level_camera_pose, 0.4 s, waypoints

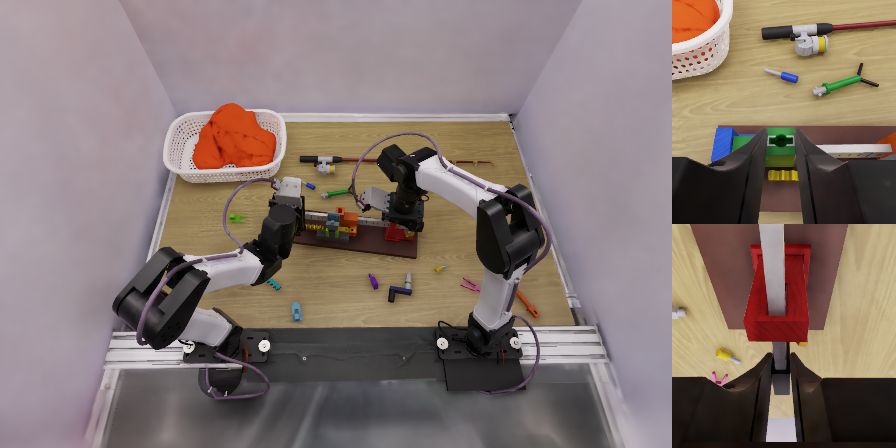R 206 862 483, -1 100 -1, 13 2 99, 14. L -102 821 521, 13 25 96, 99 -1 -13, 24. Camera 938, 0 87 49, 100 -1 0
R551716371499600499513502599014 L474705380513525596599499487024

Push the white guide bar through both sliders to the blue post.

R547716372495600500513500599012 L475705381515524596599498485021
